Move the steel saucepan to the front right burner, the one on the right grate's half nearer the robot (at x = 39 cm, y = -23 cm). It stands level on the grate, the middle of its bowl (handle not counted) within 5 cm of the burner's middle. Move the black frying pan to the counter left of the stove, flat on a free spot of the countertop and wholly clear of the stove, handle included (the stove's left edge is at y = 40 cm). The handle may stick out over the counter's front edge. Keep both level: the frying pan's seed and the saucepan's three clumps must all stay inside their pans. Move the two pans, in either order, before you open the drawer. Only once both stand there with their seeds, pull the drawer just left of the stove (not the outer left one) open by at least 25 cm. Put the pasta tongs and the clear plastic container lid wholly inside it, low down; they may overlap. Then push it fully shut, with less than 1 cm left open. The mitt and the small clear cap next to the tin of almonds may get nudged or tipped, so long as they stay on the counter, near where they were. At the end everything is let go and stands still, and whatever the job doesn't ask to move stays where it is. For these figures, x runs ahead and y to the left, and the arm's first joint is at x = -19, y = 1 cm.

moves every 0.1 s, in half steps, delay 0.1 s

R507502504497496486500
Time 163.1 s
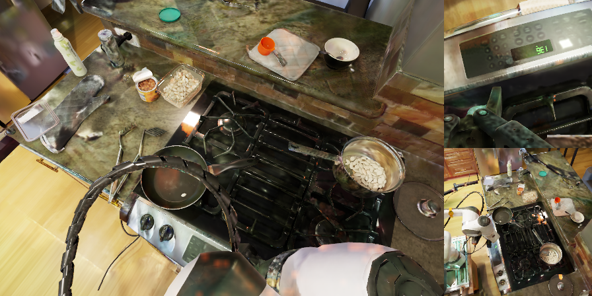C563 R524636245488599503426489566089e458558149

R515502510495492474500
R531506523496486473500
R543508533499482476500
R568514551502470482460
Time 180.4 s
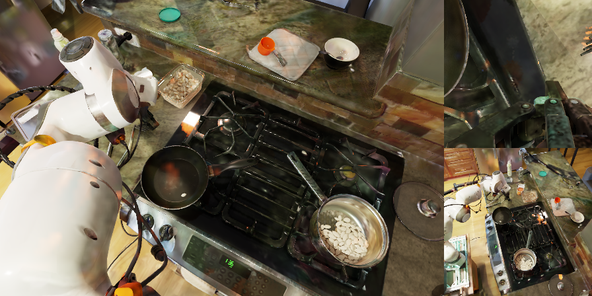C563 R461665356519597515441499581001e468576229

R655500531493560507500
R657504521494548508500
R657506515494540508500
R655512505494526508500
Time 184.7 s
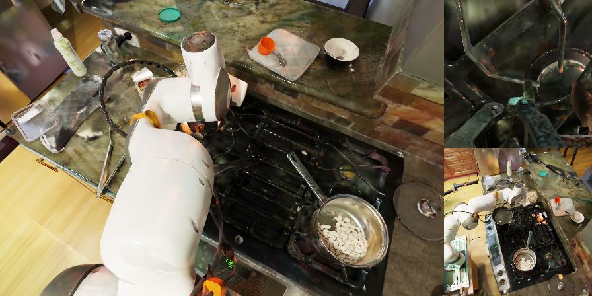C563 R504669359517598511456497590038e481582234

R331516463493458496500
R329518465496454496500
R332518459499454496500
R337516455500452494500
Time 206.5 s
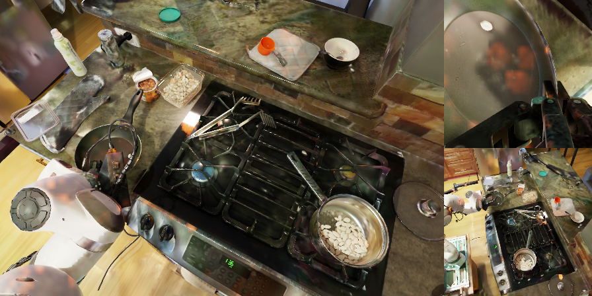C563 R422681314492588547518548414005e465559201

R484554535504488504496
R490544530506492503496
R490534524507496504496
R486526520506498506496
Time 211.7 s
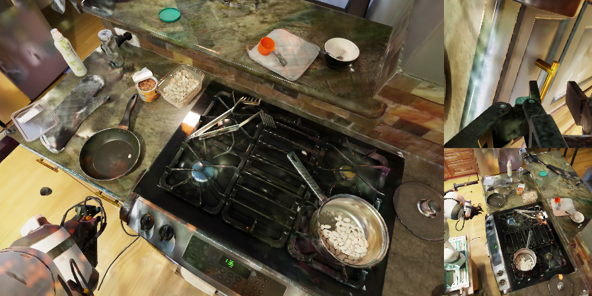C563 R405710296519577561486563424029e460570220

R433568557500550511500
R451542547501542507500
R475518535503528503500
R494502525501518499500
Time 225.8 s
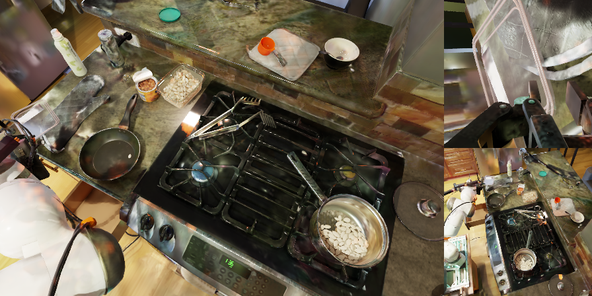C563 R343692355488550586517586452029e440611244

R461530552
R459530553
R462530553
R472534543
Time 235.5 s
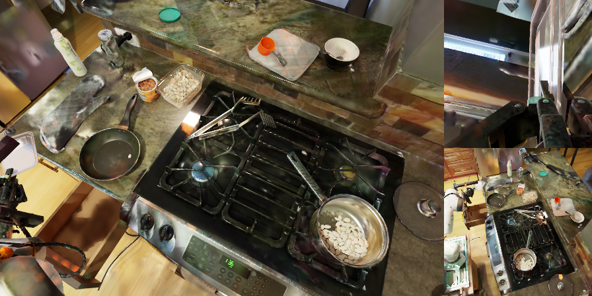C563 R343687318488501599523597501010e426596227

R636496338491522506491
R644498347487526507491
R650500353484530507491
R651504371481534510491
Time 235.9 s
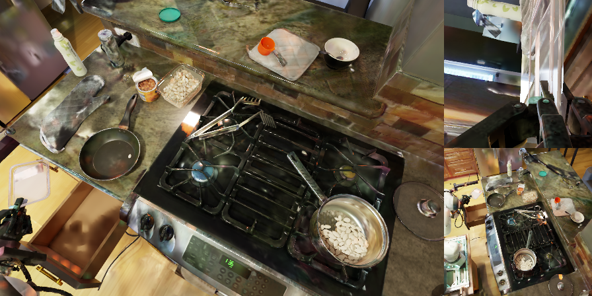C563 R358691295501509600519598491010e427587221

R650508385479536512491
R640514418476538515491
R631520446474540517491
R615530484471544519491
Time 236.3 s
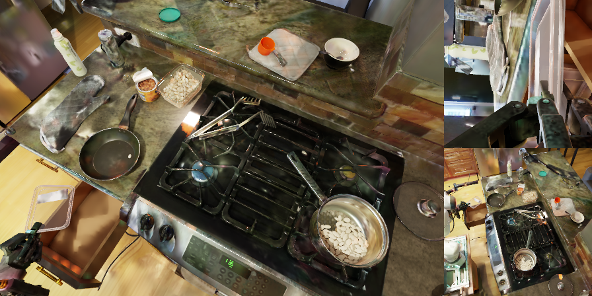C563 R374695281519522596509597476010e430582218

R602542507467546521491
R587558544464550526491
R575570569460554530491
R562584596463556533491
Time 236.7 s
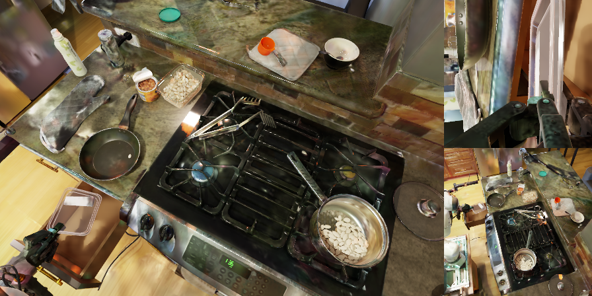C563 R386702286536540584490591460010e435582222

R553598613463556533491
R545602607468546525491
R538602597473536518491
R529590564480522511491
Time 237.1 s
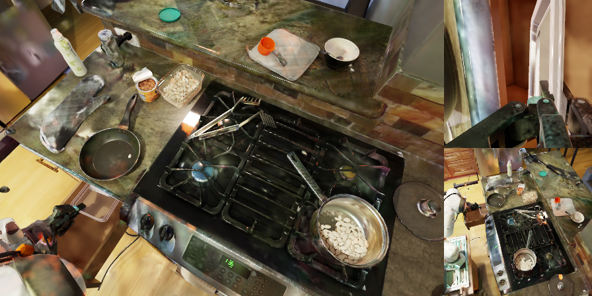C563 R393714305546558567465582454010e440588231

R523580539486512505491
R517570514489506503491
R511560506492502500491
R510556504493500498514
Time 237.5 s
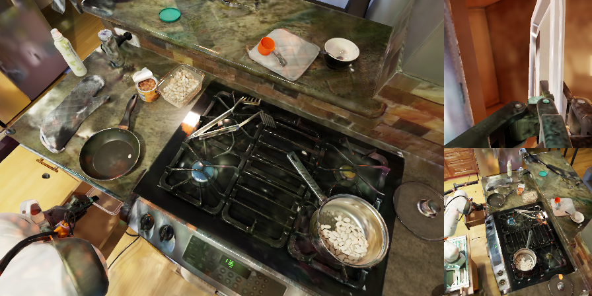C563 R395725310548562562460578453010e440597237

R511556506496500499509
R514568503493500498516
R515572505496498499507
R513564507499498499505
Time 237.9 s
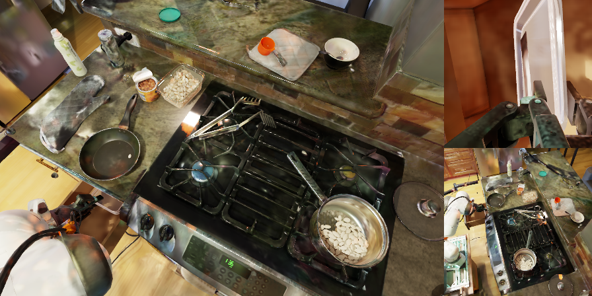C563 R396732312549563561460578452026e439602240

R510556507
R506538503
R504522499
R503508497
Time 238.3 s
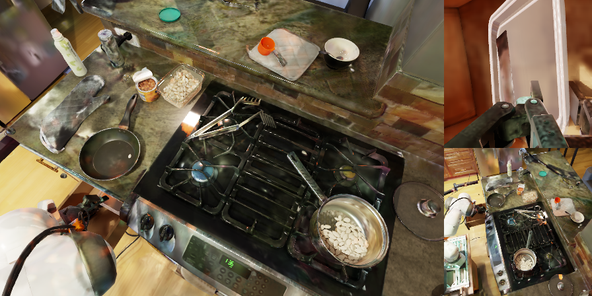C563 R397738313549563561461578451026e438607242

R504502496
R506500494
R509502494
R507502493
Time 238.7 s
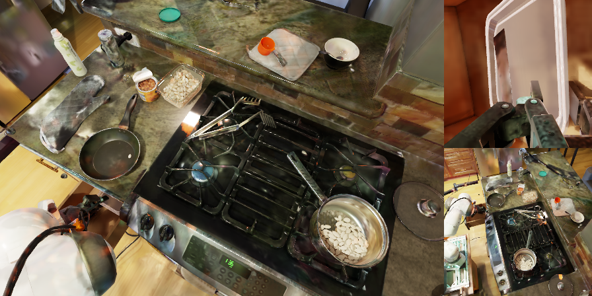C563 R397739314549562561461578451026e438608242

R507500493
R506498494
R504498496
R503496497
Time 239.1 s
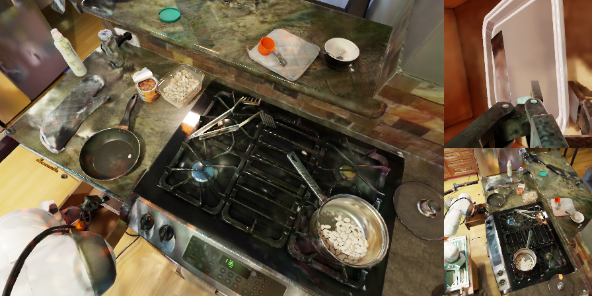C563 R397739313549563561461578451026e438608242

R501494499
R501492499
R500492500
R500494500
hold
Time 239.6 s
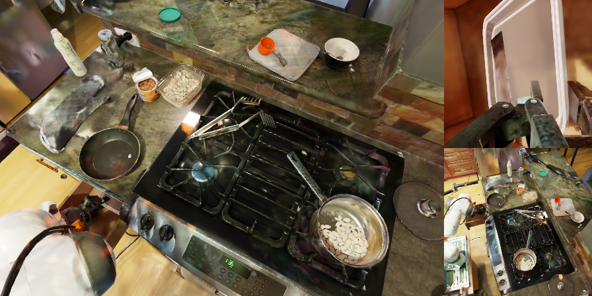C563 R397739313549562561461578451026e438607241

hold
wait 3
R490484484
R478468469
R475452454496498504500
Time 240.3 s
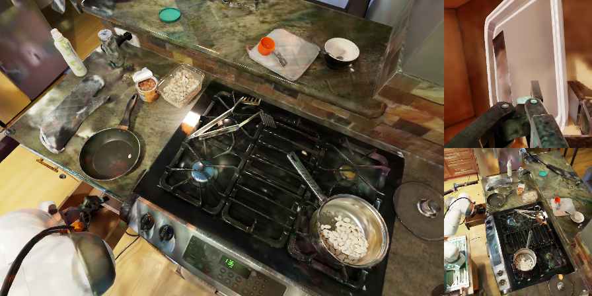C563 R396738312548562562461578451026e438605241

R477442444491496506500
R502430439483490514500
R527424438474484522500
R563410436458480535500
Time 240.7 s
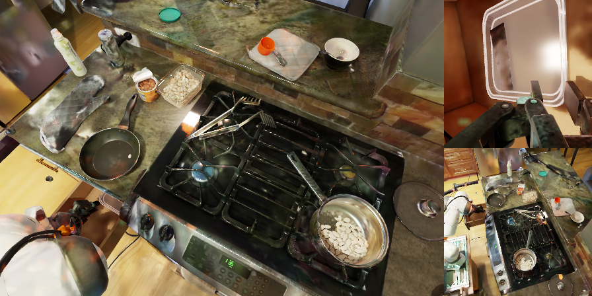C563 R392730305540569561458573446026e443595237

R590396435447476540500
R600384439441480540500
R599378444443486536500
R573384455450498529500
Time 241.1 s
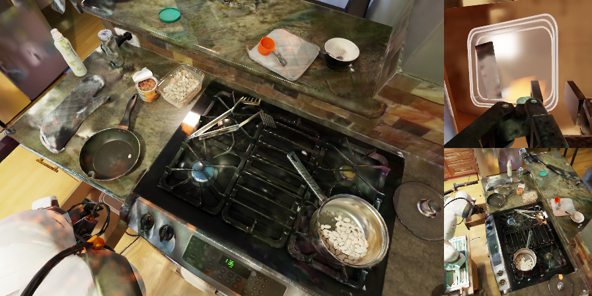C563 R404717297517591539449542425026e461577229

R544392463456506523500
R517398478463522519500
R500398492469536519500
R501400513476552515500
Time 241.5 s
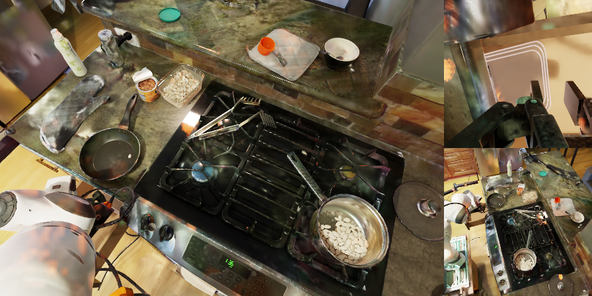C563 R410702294507598518435518427026e471567217

R505400531479564512500
R517404553484570510540
R529408567489578508540
R552418580493580504540
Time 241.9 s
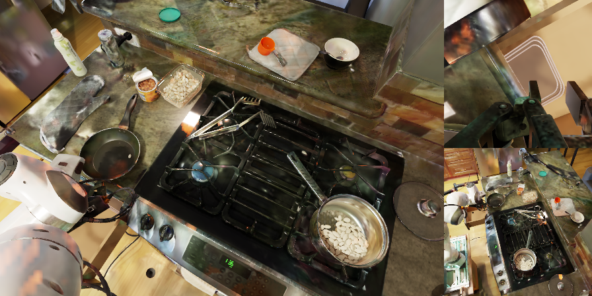C563 R413688301505599510412509454038e472564212

R573426590494580503540
R596436596497578503540
R610442599497574503533
R620450598497568503524
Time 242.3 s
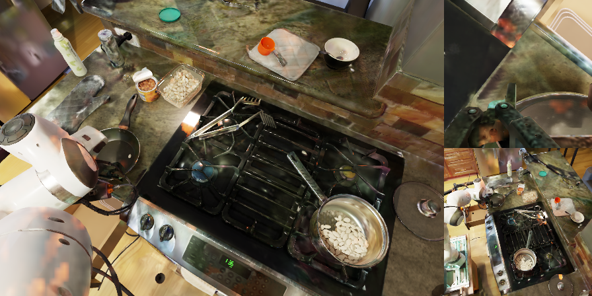C563 R428678315508599510401509494074e474564213

R623458595497564503516
R623468595499562504507
R621476594499560504500
R626482593499560504500
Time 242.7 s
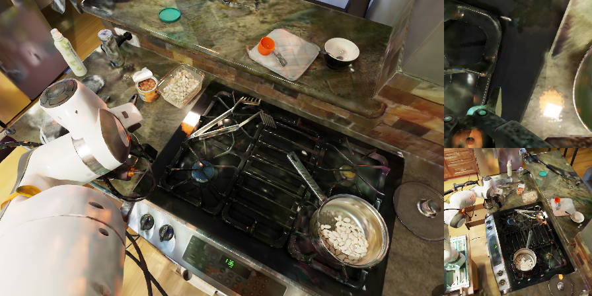C563 R450670330512599511404509528089e477566215

R627484594499560504500
R633486594501560504500
R634490596503562503500
R634494590503562503500
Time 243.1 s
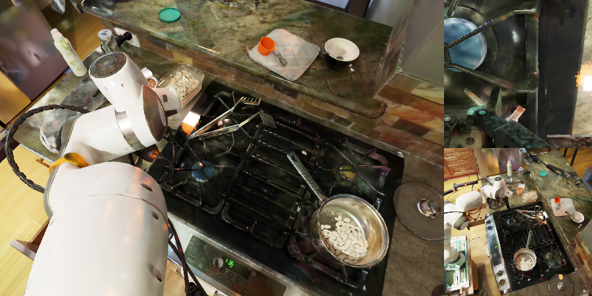C563 R476665345515598512421504561089e482570221

R631496587503564503500
R613500577503558503500
R596504568501554501500
R567508552500542503500
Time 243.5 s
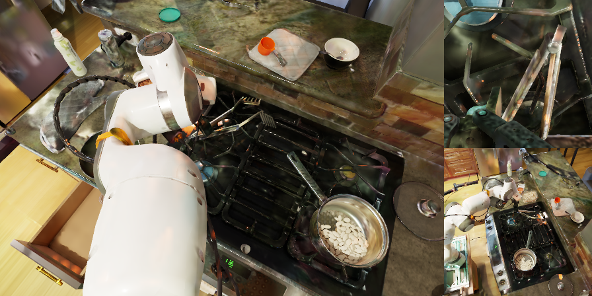C563 R494663354517598513440500580089e486575226

R547512540499532501500
R522514526496520501500
R508514514493510501500
R498516507490504501500
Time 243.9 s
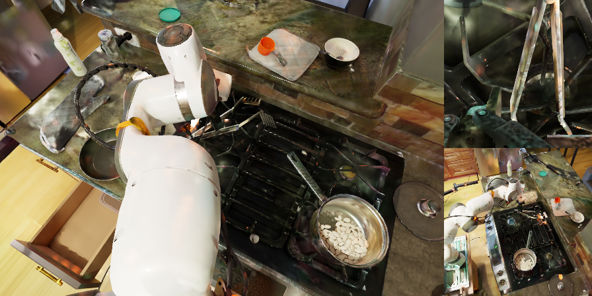C563 R500662358519597514452497587089e487579230

R497516503490502501500
R497516503490502501500
R499516501492500500500
R500514503493500501500
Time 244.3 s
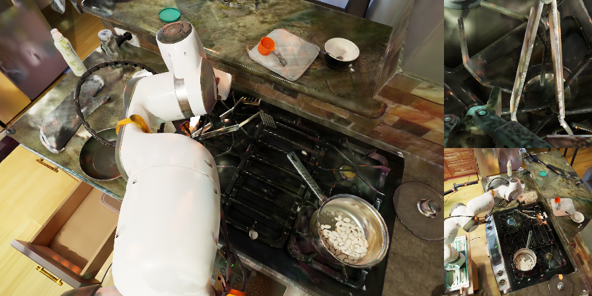C563 R500663358519598511452499588089e487580231

R501508504
R501502504
R500496503
R497494500
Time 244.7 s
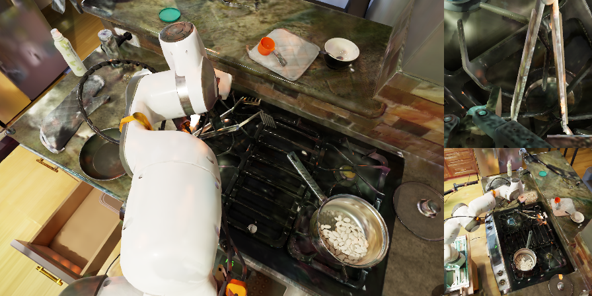C563 R500665359518598509453500588089e487583233

R496496499
R497498497
R499500496
R501500496
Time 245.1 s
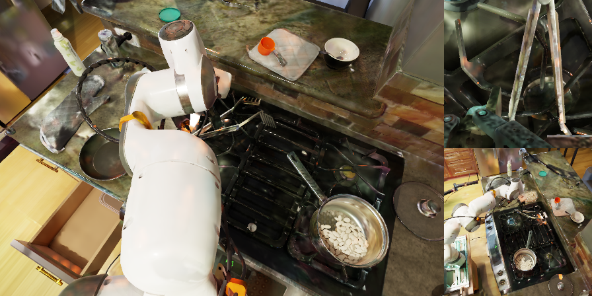C563 R500664359518598510453500588089e487583234

R501500496
R501500496
R501500496
R501500496
R501500496
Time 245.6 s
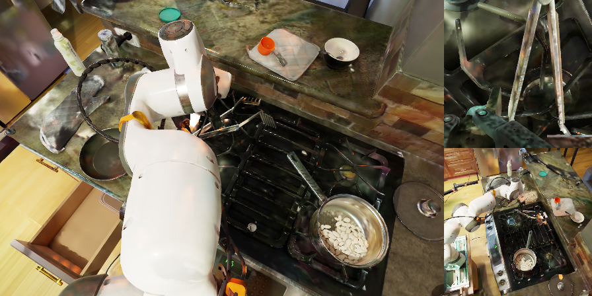C563 R500664359518598510452500588089e487583233

R501500496
R501500496
R499500496
hold
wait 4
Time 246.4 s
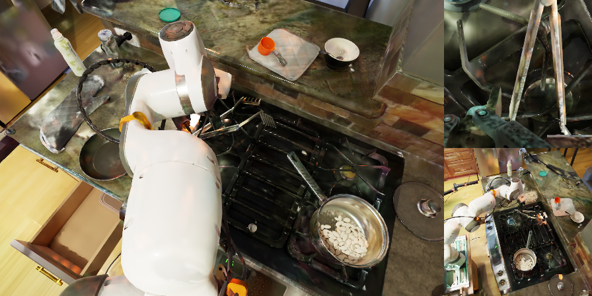C563 R500665359518598509452501588089e487583233

hold
hold
hold
hold
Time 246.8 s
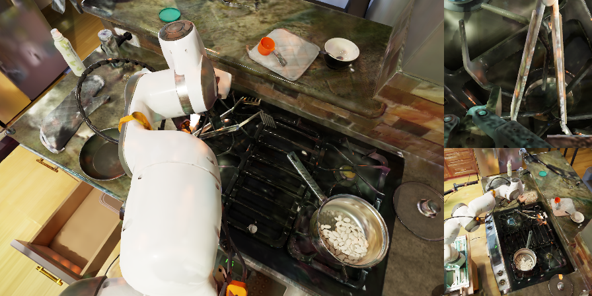C563 R500664358518598509452501588089e487582233

R504524504
R508548506
R513574507
R517592512
R518588516
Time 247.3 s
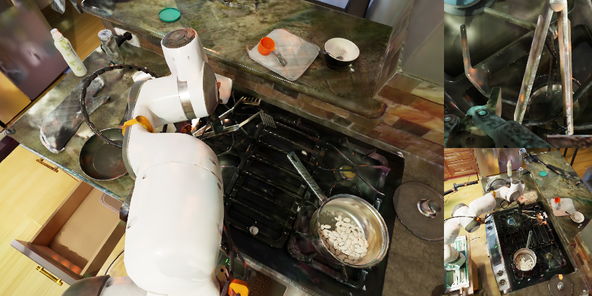C563 R501671357518598508452501587089e488583234

R515578519
R510550519
R507526519
R504510518506502497460
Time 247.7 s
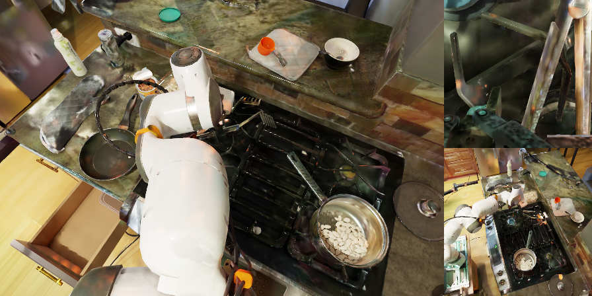C563 R502681357517598508451502587089e489586235

R503506517506502497460
R504506516506502497460
R504506513504502499460
R503506511503502497460
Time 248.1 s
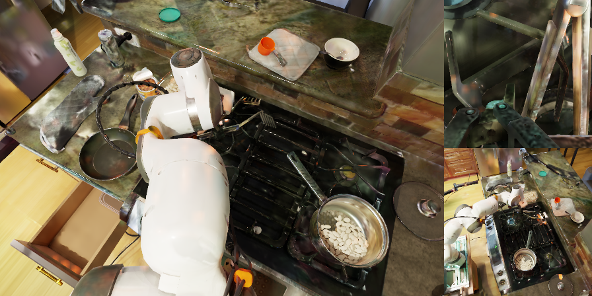C563 R502680358517598509451500587058e489586235

R503506509501502499460
R498506507501502499460
R498506507500502500460
R500506506500500500460
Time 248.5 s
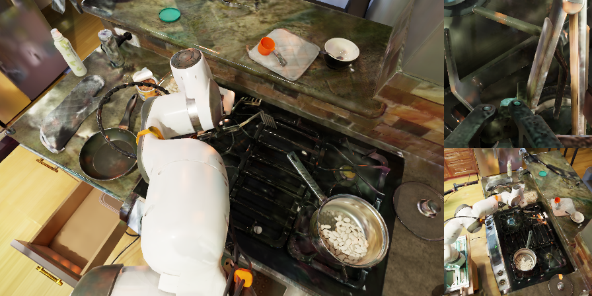C563 R503680359518598510452500587048e489586236

R500506506
R499506504
R499506504
R499506504
R499506504
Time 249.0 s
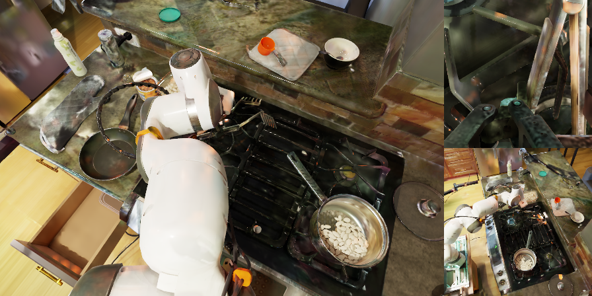C563 R503680359519598510452500587048e489586236

R499506504
R500506503
R499506501
R497506500
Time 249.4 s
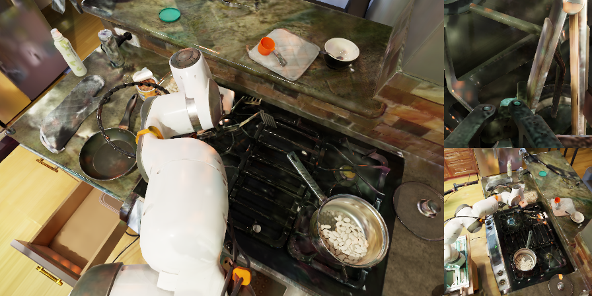C563 R503680360519598510452500588048e489586236

R499506499
R499506499
R499506499
R496484496
R493462496
R478442483496492504490
R461422468493486510490
R432402441487476515490
R411386416483468520490
